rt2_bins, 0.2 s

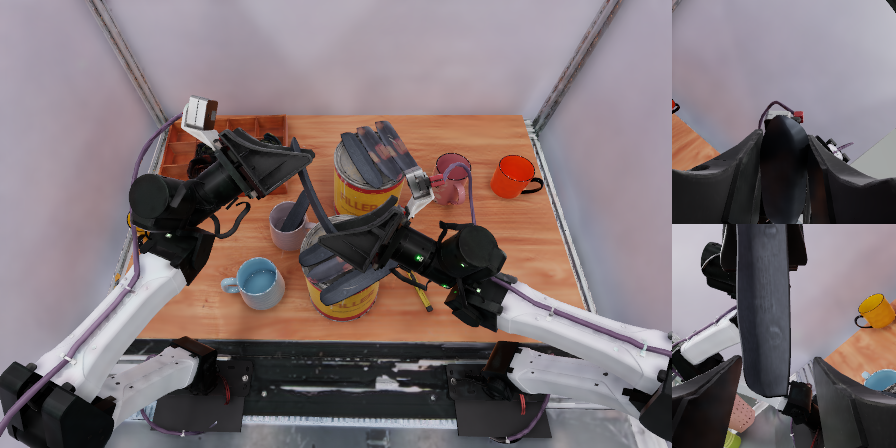R 160 31 355, 37 89 27, 71 -8 -70, 57. L 234 71 444, 40 -82 41, -72 0 70, 36. Camera -118 12 854, 51 2 -86, 2 -100 -2

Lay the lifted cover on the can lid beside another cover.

0 128 127 128 128 128 128 85 128 128 128 128 128 128 255
